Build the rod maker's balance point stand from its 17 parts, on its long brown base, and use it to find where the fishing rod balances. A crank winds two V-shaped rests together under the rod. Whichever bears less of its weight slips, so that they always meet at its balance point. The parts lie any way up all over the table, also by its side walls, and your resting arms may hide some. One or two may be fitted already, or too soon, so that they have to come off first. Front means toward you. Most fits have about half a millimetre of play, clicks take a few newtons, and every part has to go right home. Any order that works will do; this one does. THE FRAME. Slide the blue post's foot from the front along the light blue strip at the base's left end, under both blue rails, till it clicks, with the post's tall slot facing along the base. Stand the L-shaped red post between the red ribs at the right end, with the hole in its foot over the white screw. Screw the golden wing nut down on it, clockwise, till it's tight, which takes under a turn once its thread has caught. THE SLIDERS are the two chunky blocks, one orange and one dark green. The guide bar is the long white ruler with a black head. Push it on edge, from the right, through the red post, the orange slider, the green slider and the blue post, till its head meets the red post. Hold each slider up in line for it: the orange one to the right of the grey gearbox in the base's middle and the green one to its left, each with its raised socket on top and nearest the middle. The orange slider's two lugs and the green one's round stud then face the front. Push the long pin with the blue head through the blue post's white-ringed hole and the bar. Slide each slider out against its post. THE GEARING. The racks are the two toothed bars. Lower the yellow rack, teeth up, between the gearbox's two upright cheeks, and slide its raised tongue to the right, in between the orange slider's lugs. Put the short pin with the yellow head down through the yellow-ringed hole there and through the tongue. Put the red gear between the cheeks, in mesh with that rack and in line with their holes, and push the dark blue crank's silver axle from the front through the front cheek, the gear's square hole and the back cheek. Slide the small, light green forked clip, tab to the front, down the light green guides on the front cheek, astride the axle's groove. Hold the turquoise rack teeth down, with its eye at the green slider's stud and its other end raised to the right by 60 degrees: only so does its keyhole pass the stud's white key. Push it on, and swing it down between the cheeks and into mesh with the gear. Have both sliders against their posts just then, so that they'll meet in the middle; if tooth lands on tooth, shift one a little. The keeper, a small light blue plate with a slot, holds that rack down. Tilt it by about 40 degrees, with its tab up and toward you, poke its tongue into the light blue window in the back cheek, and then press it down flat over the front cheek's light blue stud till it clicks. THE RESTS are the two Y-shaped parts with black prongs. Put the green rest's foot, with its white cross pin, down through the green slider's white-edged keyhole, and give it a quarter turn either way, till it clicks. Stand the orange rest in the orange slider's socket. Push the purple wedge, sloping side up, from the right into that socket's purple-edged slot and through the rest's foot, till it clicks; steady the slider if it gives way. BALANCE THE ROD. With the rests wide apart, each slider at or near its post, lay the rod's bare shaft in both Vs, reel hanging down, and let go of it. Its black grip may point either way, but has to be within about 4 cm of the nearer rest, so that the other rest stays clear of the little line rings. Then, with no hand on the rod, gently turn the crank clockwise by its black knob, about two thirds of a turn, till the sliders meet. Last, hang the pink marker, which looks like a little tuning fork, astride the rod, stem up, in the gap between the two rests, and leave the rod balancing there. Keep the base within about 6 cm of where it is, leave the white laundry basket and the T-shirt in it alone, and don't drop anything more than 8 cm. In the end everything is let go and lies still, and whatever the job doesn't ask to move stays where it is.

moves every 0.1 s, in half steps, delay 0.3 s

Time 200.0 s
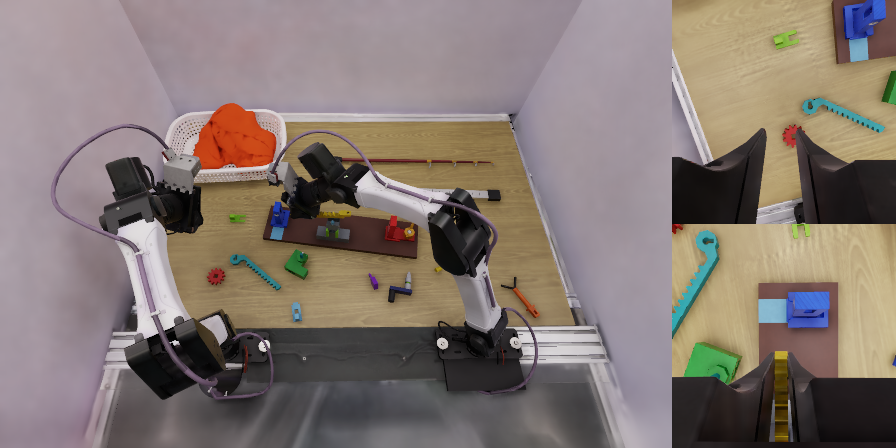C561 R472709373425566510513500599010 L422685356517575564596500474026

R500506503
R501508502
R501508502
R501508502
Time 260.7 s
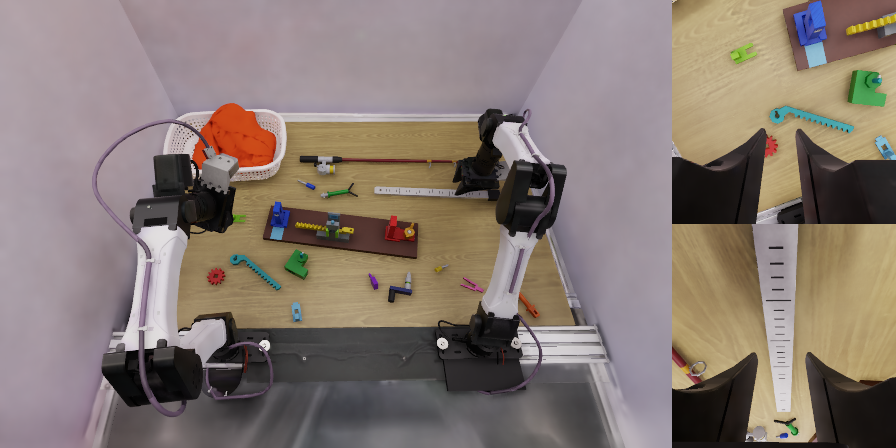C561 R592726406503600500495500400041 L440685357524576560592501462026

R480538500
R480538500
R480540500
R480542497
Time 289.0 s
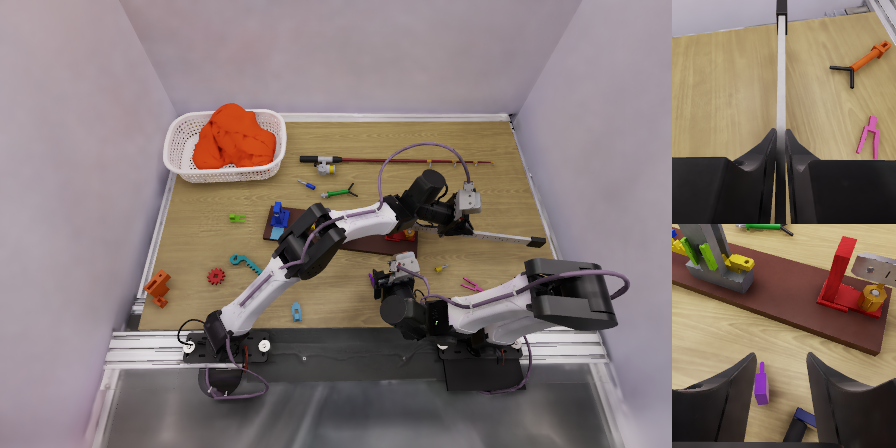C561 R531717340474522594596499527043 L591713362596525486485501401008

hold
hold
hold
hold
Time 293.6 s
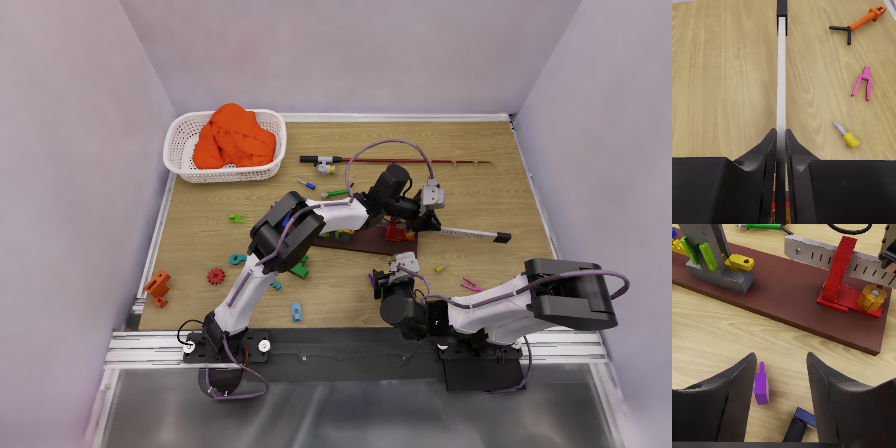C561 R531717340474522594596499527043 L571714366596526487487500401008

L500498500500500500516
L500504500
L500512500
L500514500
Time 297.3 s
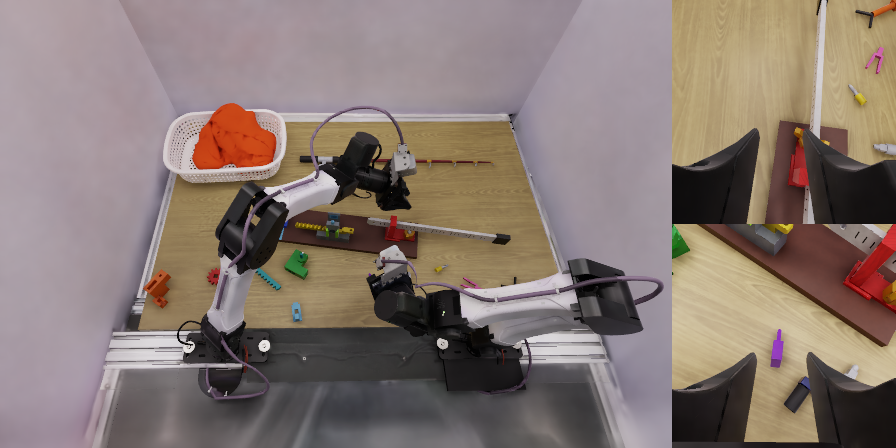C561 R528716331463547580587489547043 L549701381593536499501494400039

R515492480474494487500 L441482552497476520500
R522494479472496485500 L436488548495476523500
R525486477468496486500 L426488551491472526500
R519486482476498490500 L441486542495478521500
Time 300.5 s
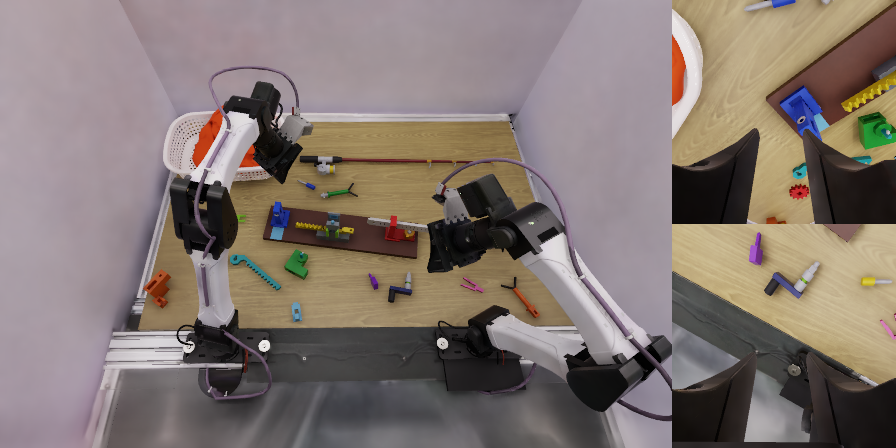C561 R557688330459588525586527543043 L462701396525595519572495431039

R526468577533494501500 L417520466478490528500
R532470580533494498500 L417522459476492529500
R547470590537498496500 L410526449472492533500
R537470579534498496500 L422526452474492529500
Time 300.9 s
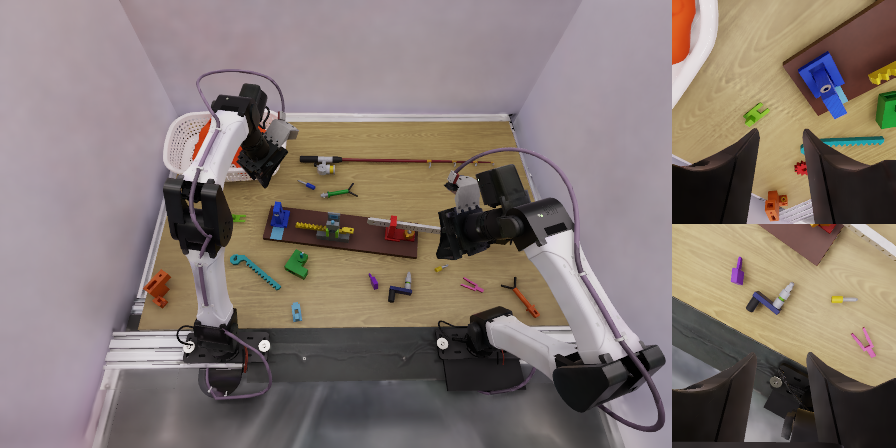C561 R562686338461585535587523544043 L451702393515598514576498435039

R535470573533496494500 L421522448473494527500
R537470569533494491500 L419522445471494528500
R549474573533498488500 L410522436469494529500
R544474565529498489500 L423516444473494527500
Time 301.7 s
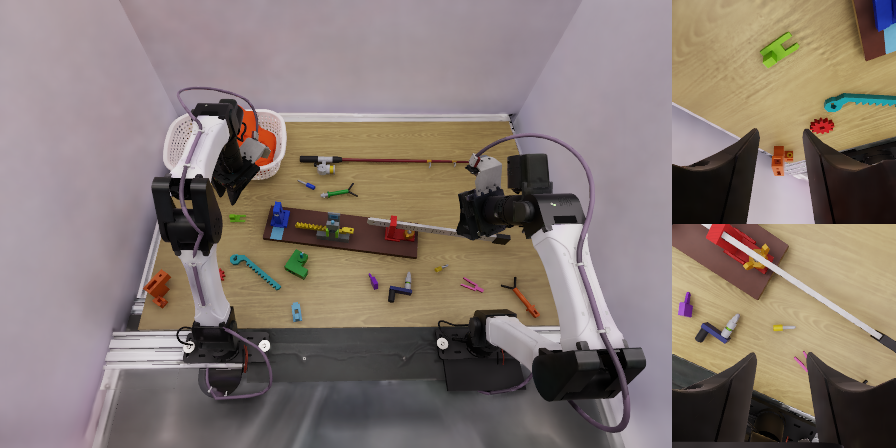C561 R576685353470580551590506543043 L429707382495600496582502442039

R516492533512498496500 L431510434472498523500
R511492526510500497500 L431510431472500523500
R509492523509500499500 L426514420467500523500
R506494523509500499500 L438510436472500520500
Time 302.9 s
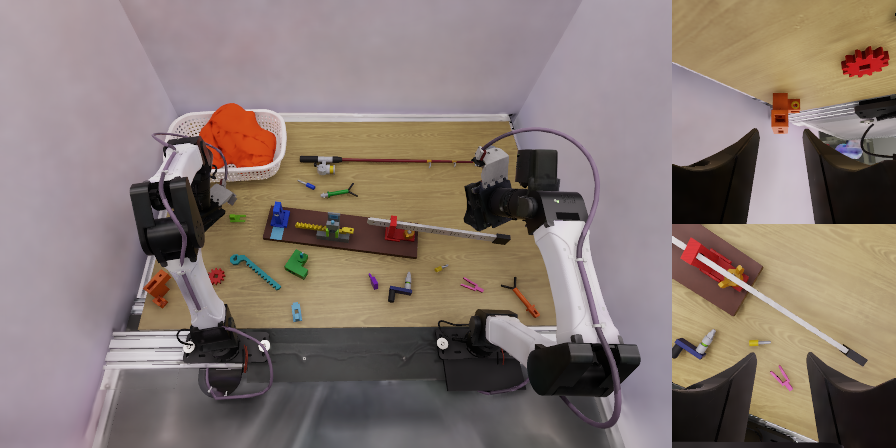C561 R580684359473577558590498544043 L405716354479591465585499447039

R496500498 L470512465488506511500
R496500498 L474508474490506510500
L478506479490506510500
L479504481489504508500
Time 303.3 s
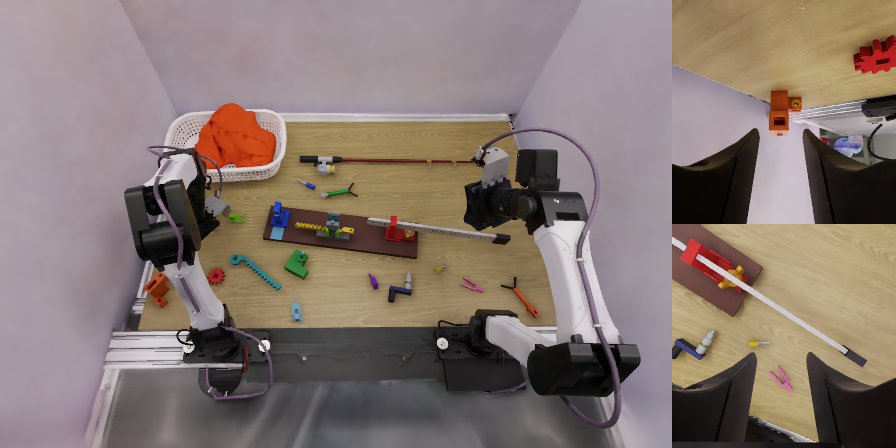C561 R580684359473577558590498544043 L402719348477590462585499447039

L481506477489504508500
L481506474489504508500
L483506473489504508500
L484502477490504507500
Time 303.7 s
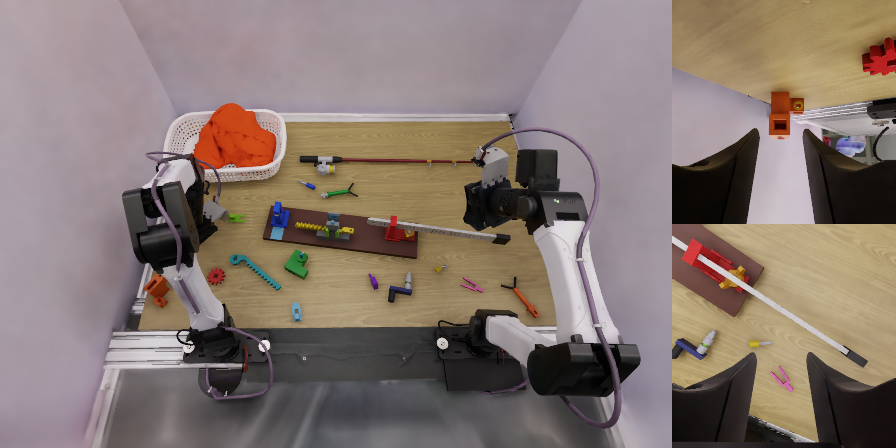C561 R580684359473576558590499544043 L400721346476589462585500447039

L484500484490504507500
L486498488490504507500
L486496488490504507500
L489496488489504505500
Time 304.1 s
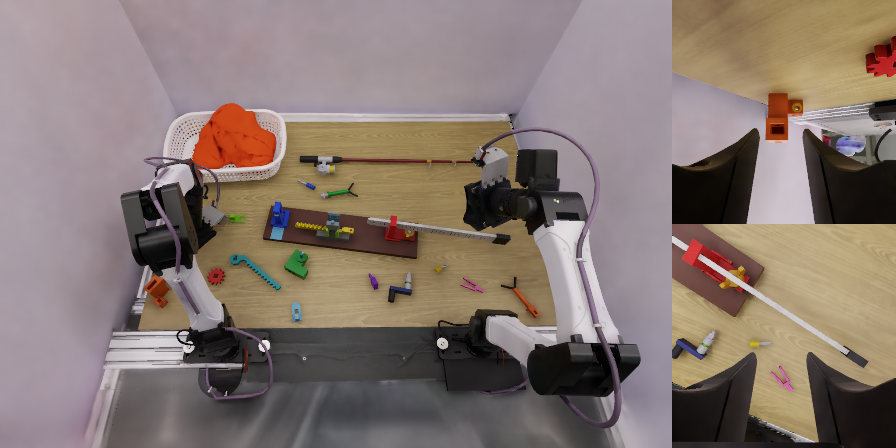C561 R580684359472576558590499544043 L400722344476589462585500447039

L490496485487504506500
L490494485487504506500
L491496487489502505500
L495498486490502503500
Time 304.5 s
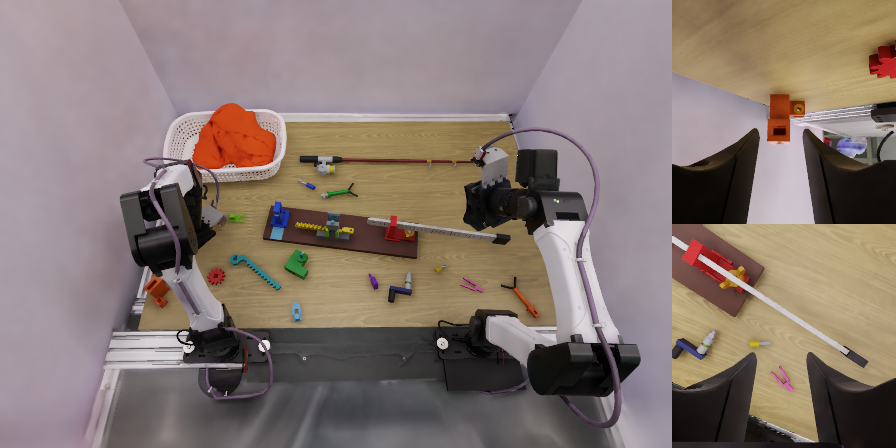C561 R580684359472576558590499544043 L399722344475589462584500446039

L499500488490500500500
L502502489492500499500
L501502492493500497500
L502504496
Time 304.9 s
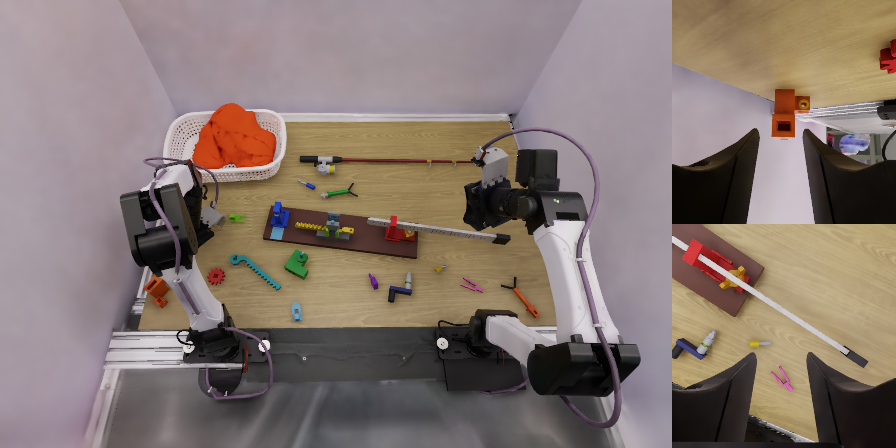C561 R580684359472576558590499544043 L398722344472588461584502445039

L502504499
L503504500
hold
hold
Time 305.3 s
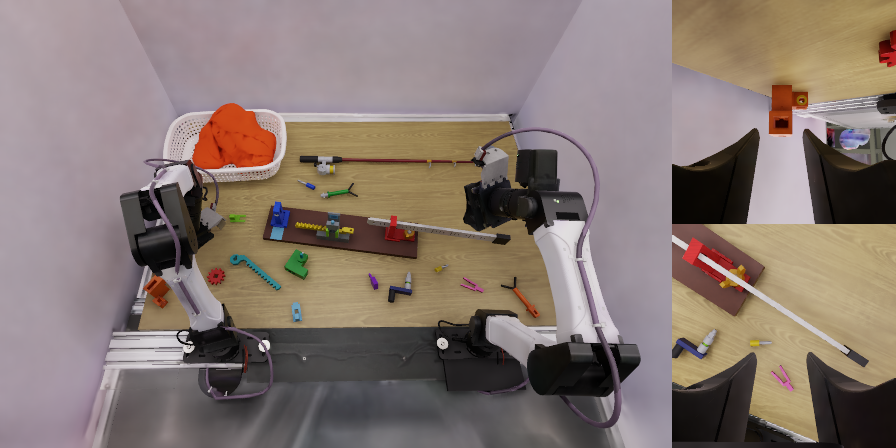C561 R580684359472577558590499544043 L398721342473587458584500445039

hold
L494506495
L488512486
L482518478
L479522478
L479518488507500503500
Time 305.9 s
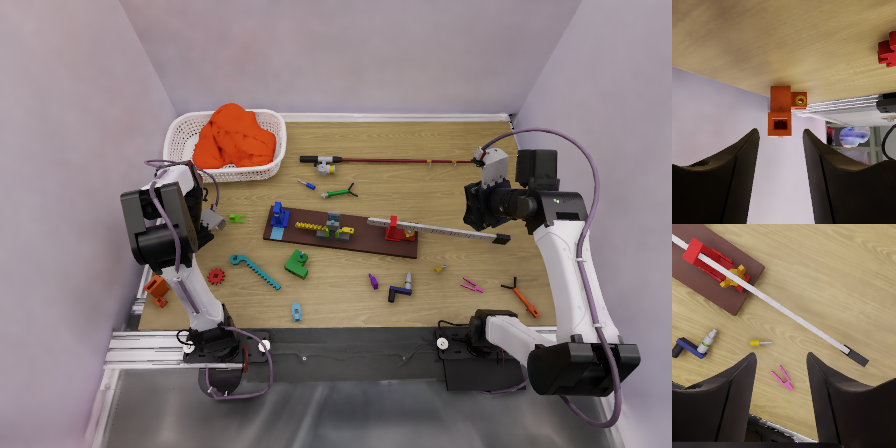C561 R580684359472577558590499544043 L397722341474586457584498445039

L480514497511500505500
L482510503511502505500
L484510502511502505500
L485506503511502505500
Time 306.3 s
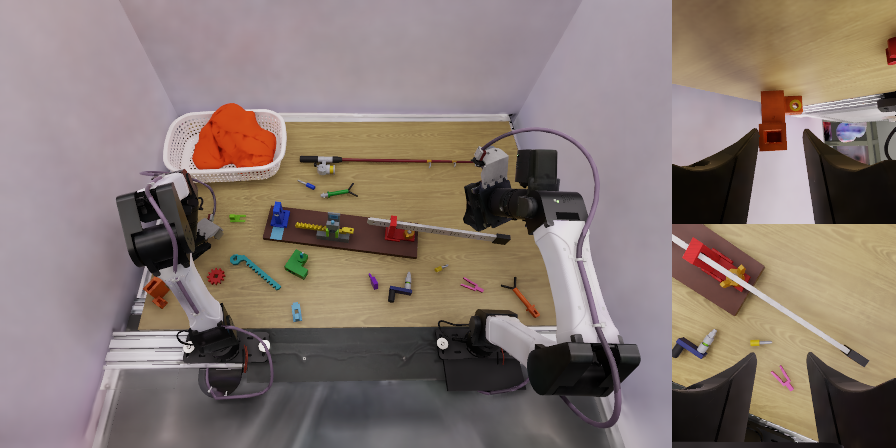C561 R580684359472577558590499544043 L396725336476585454584495447039

L485506503512502506500
L485506503512502506500
L486502505512502506500
L487498509512502506500
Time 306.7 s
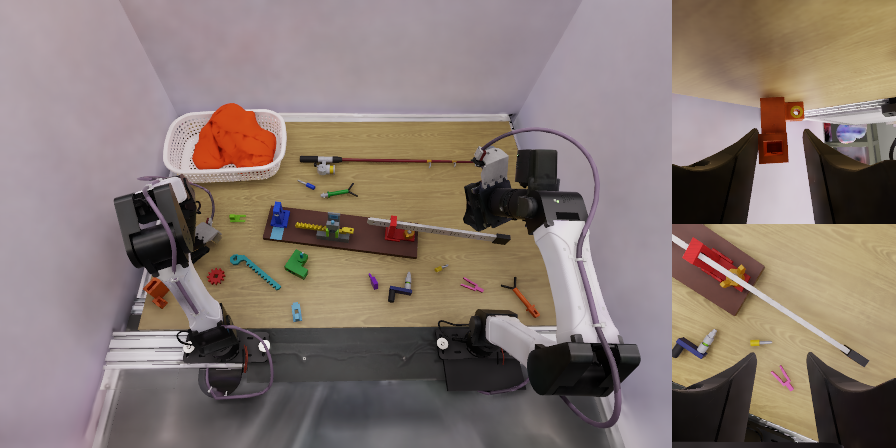C561 R580684359472577558590499544043 L395728334477585453584494447039

L489494513512502506500
L490492514512502506500
L491492511512500506500
L491492511512500506500
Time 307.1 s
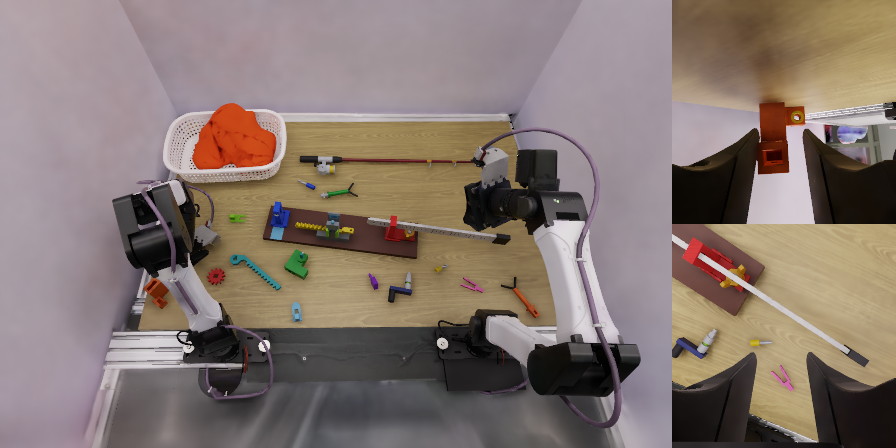C561 R580684359472577558590499544043 L394729333477585454584494446039

L493492510509500506500
L495496506505500504500
hold
hold
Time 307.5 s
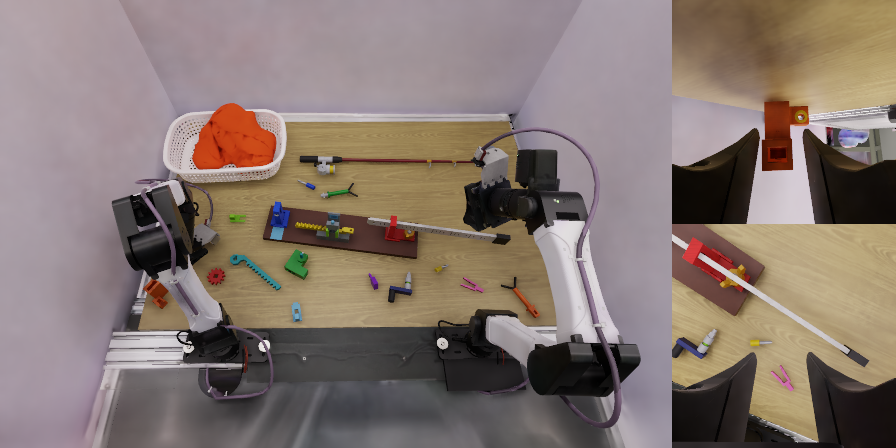C561 R580684359472577558590499544043 L393728334475587457584498446039

hold
hold
hold
L502502499500500500461
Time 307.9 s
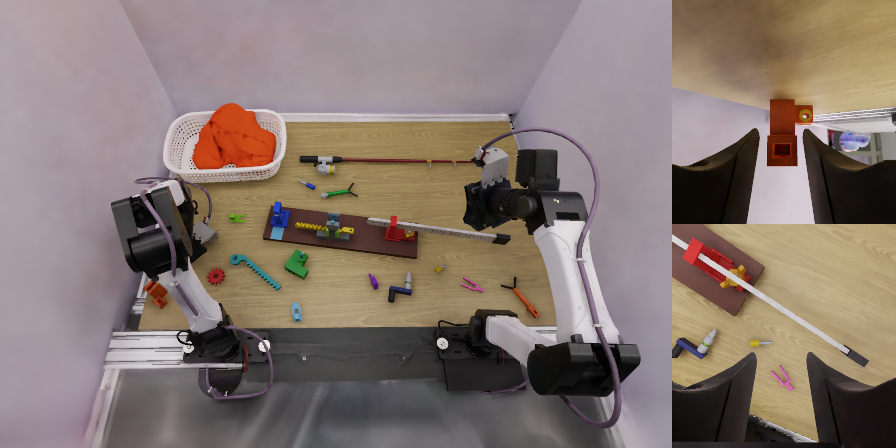C561 R580684359472577558590499544043 L393728335474587458584499446039

L502502499500500500461
L502500499500500500475
L502500499500500500477
L502500499500500500477
L502500499500500500477
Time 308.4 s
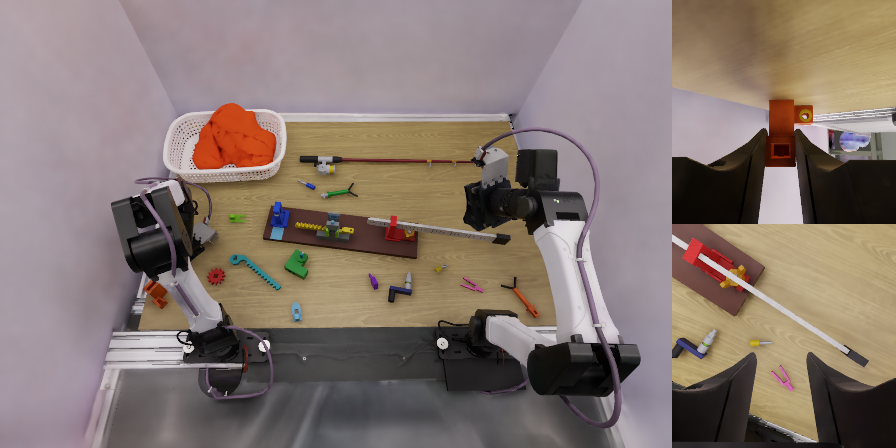C561 R580684359472577558590499544043 L393728335474587458584499446024

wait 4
L501492502
L501484502
L501476502
L501470502
L503470500
L503474500
L501478502
L501482502
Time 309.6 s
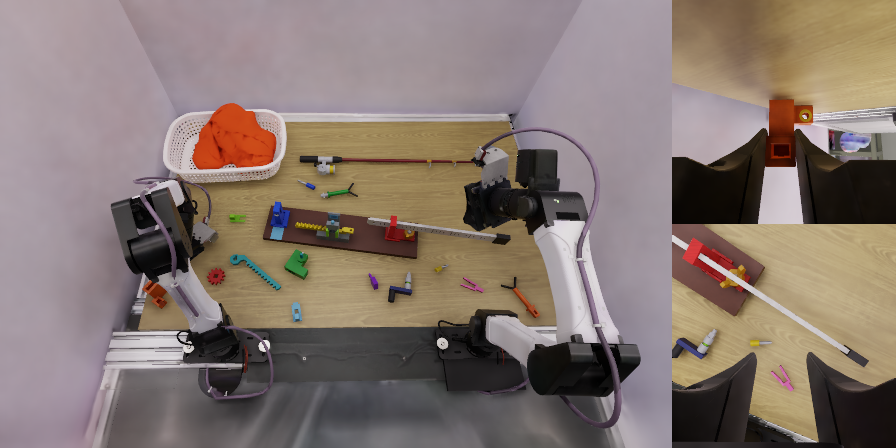C561 R580684359472577558590499544043 L393727335473587459584500446024

L501482504
L501482504
L501484504
L501488502
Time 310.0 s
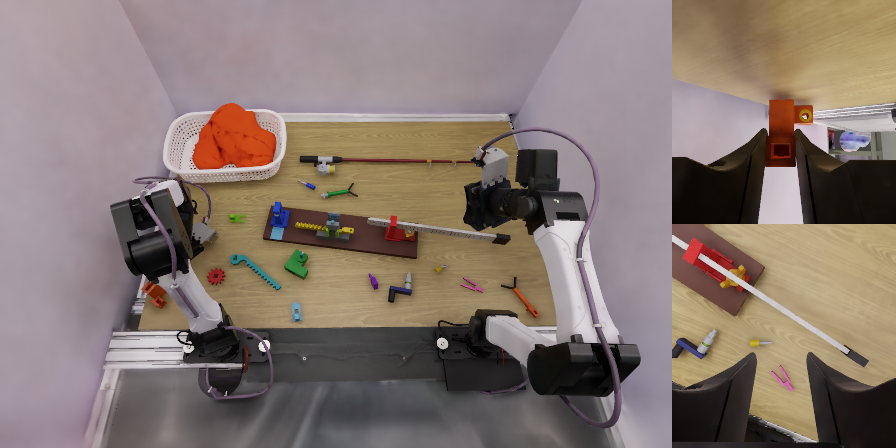C561 R580684359472577558590499544043 L393726334473587458584500446024

L502494499
hold
hold
hold
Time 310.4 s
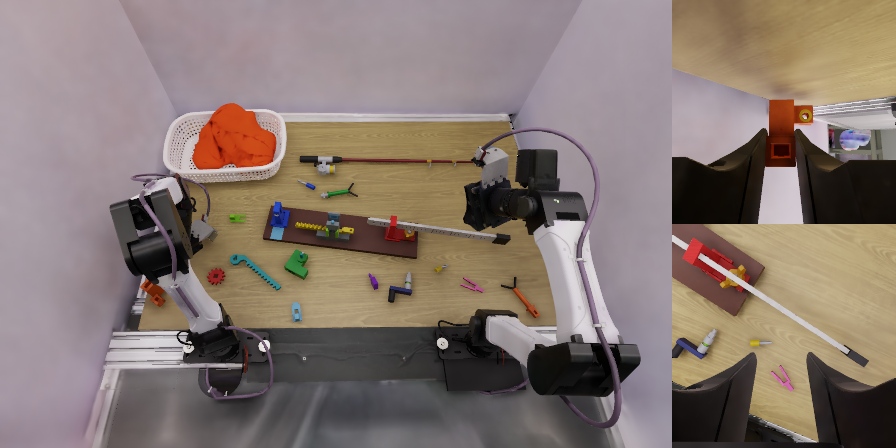C561 R580684359472577558590499544043 L393724335474587458584499446024

hold
L501488512503500498490
L502474520
L508464546510504493490
L515464563515506490490
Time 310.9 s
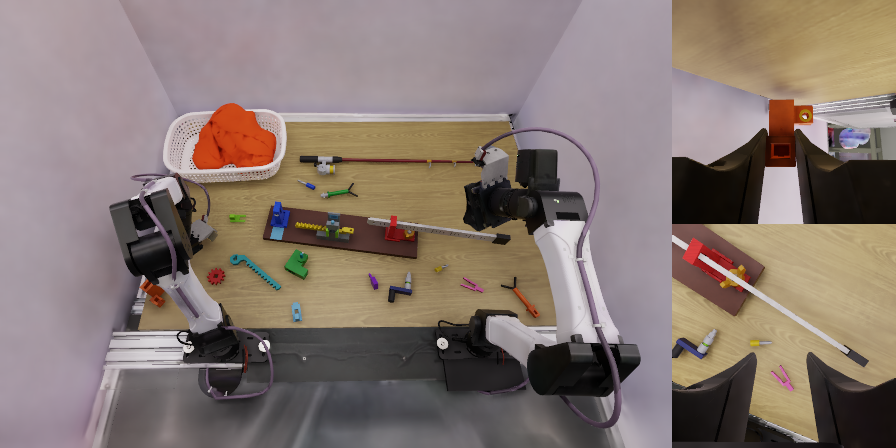C561 R580684359472577558590499544043 L393724335474587458584499446024

L522470568515508487490
L532480573517510483490
L538490574515512480490
L541498579515514477490
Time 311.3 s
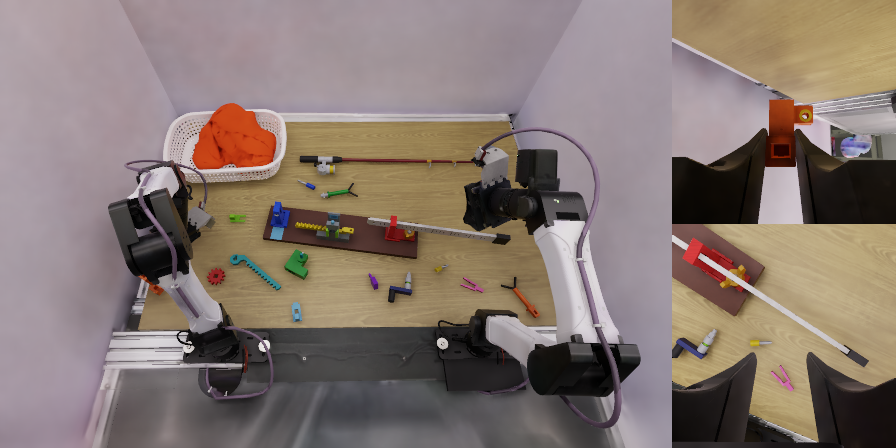C561 R580684359472577558590499544043 L393717344475591466584503445024

L535508563510512480490
L541514564509512479490
L548516567511512477490
L552512581515514477490
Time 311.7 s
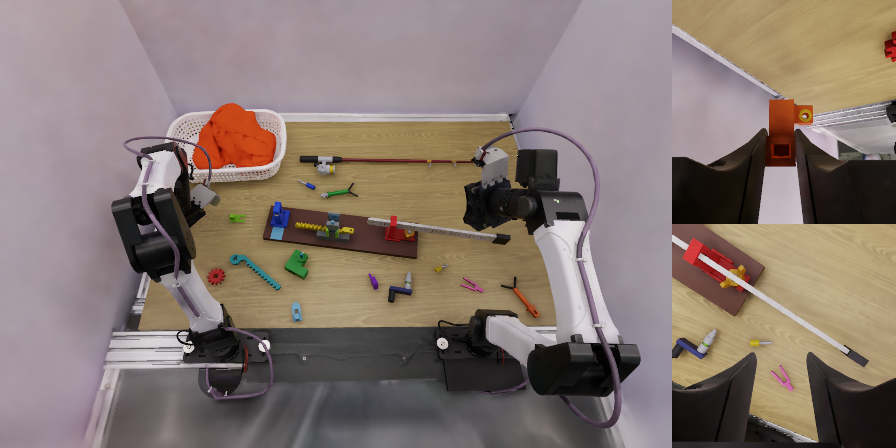C561 R580684359472577558590499544043 L397712356480596479581504442024

L545514571515514480490
L552514569514514478490
L557516570513514476490
L565514581517516476490
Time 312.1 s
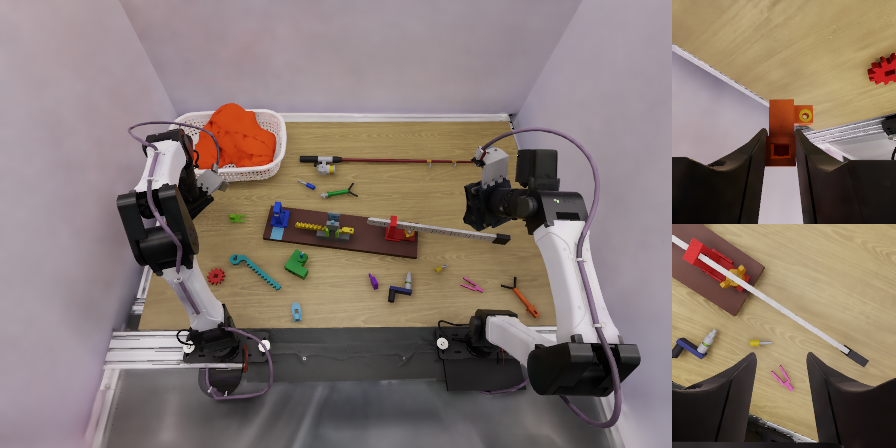C561 R580684359472577558590499544043 L402711365486598486579503439024

L557516570515514477490
L562516566515514477490
L564514570517514476490
L574512580520518473490
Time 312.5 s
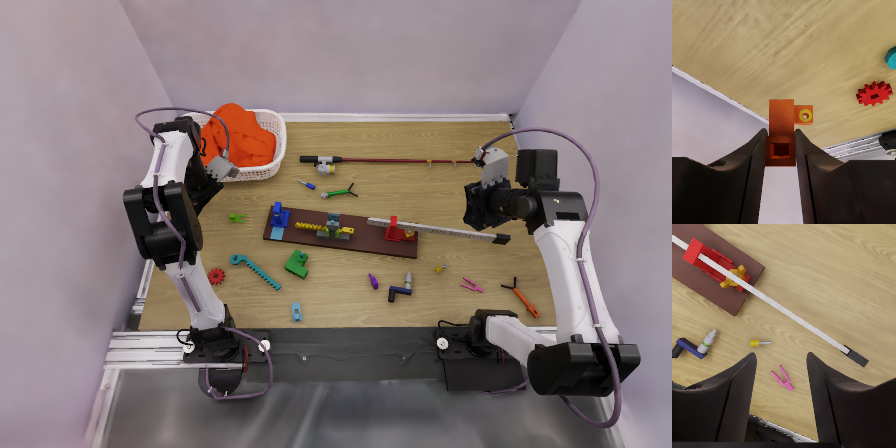C561 R580684359472577558590499544043 L411710375495600496575501434024

L567514570517516476490
L573512568519516474490
L577512570520516473490
L586510576524520471490
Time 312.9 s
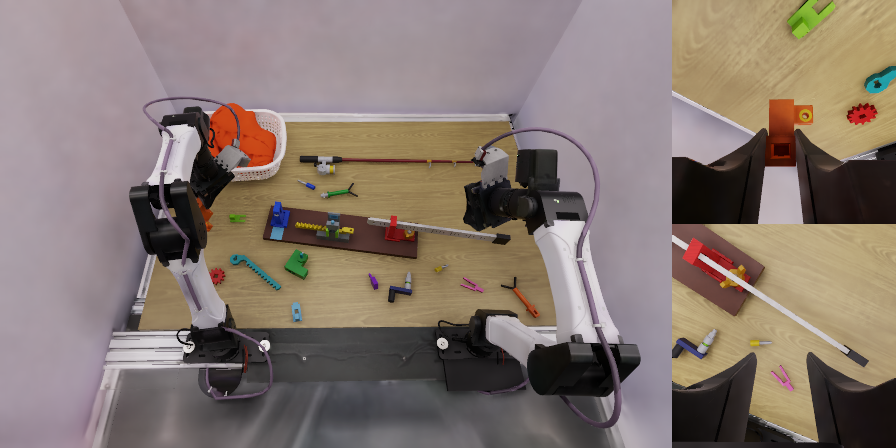C561 R580684359472577558590499544043 L418708381503600502572499430024

L578510572521518475490
L582508570522518472490
L586506569522518472490
L597504571524520468490
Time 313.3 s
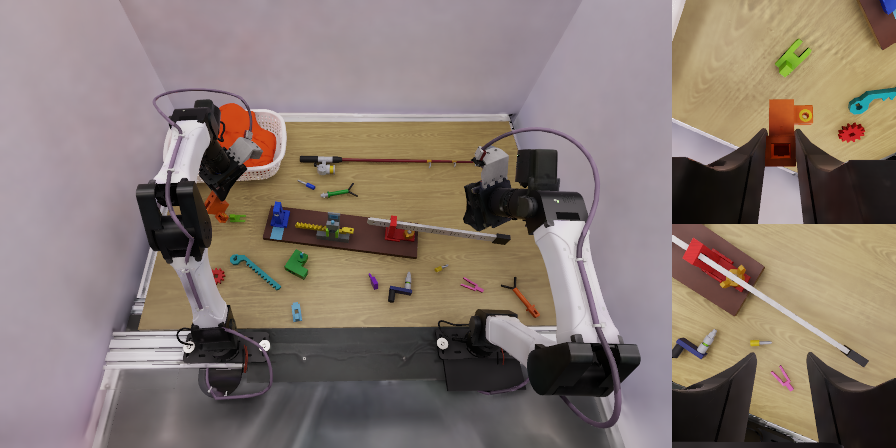C561 R580684359472577558590499544043 L429707387514599508566497425024

L585506565522518472490
L592504560521520471490
L595502558521520471490
L606498559523522467490
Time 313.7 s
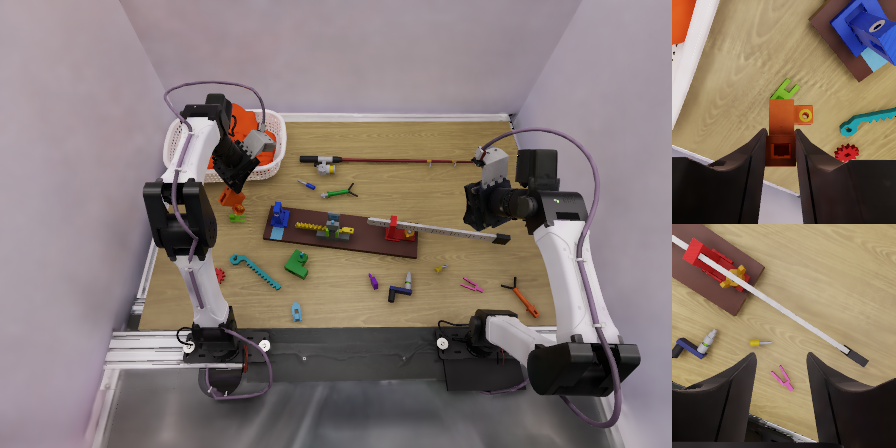C561 R580684359472577558590499544043 L440705392524596513560496420024

L595498555521520471490
L599496550521522468490
L601494546520522466490
L612492543521524463490
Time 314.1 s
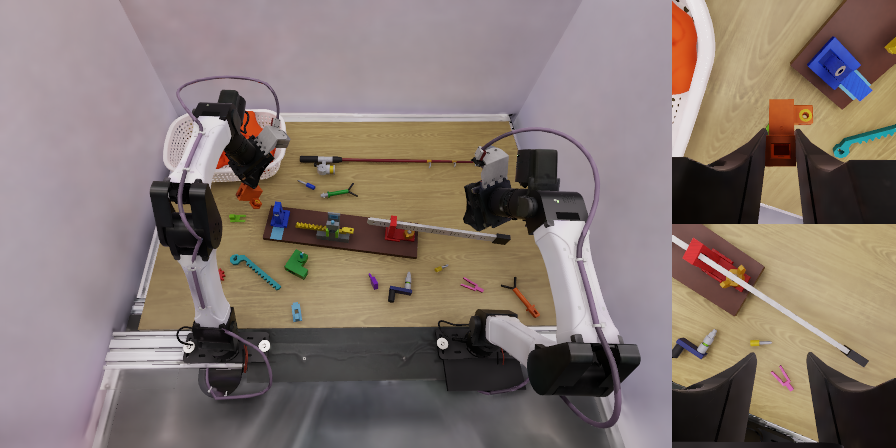C561 R580684359472577558590499544043 L451703395534593515552495415024

L599494540520522469490
L605492533520524466490
L608490524519524464490
L618488517518528460490
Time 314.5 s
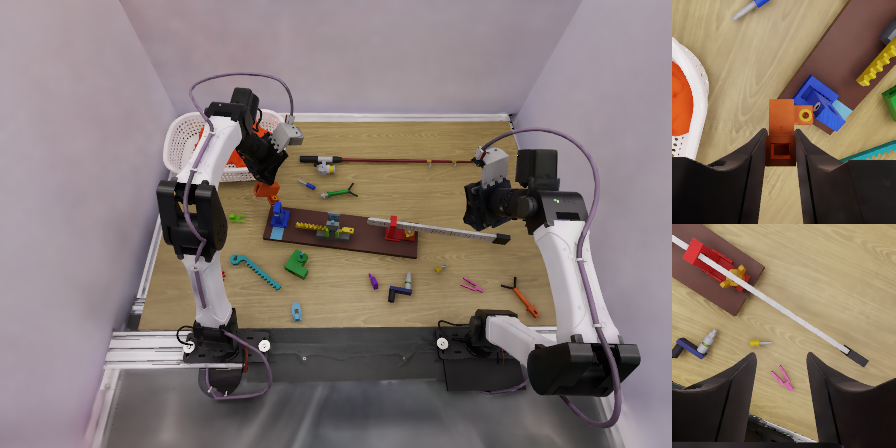C561 R580684359472577558590499544043 L462702396544588516544494410024

L602490516516524467490
L602488506514526465490
L603486500516526464490
L612484492517530461490
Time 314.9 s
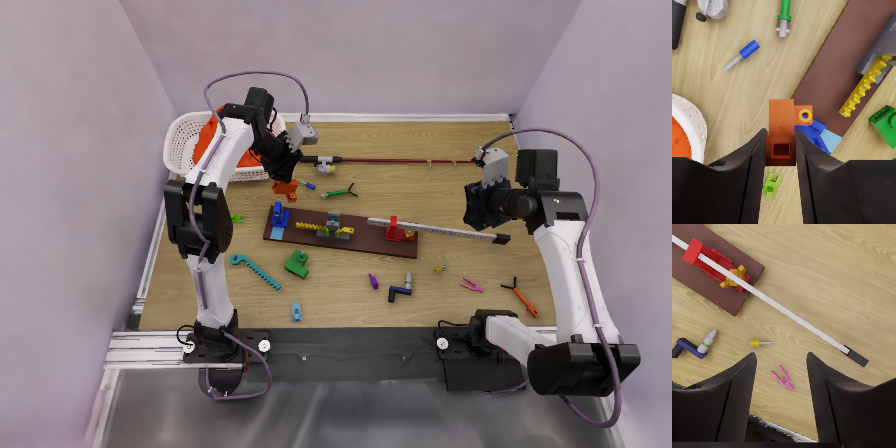C561 R580684359472577558590499544043 L475701396554583514534493406024

L595482496517526466490
L598472489519528464490
L597468485522528462490
L606468473521532461490
